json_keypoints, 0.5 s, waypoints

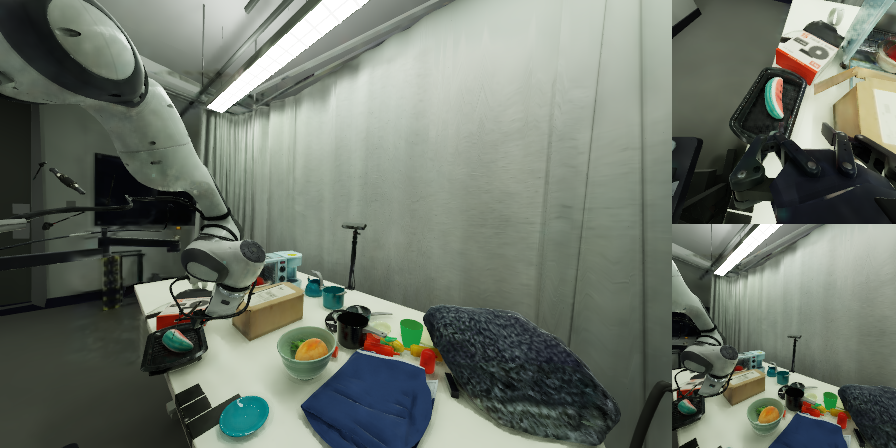R 386 331 103, -8 67 -74, 98 19 7, 69. Camera 178 -393 449, 73 68 -4, 69 -73 3
{"arm": {"points": [395.1, 250.8, 192.0, 342.7, 322.4, 99.9, 429.4, 338.9, 105.8]}}

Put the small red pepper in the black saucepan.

{"arm": {"points": [522.2, 117.7, 249.4, 480.3, 162.5, 137.2, 566.4, 180.1, 146.9]}}
